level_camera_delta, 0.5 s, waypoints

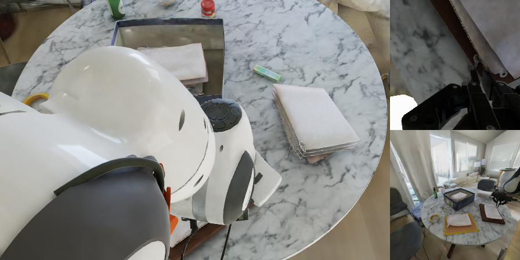R 31 812 342, 11 99 1, -3 -1 100, 14. Camera 869, -7 83 55, 100 9 0

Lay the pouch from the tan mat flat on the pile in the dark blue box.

R459449526498477502501
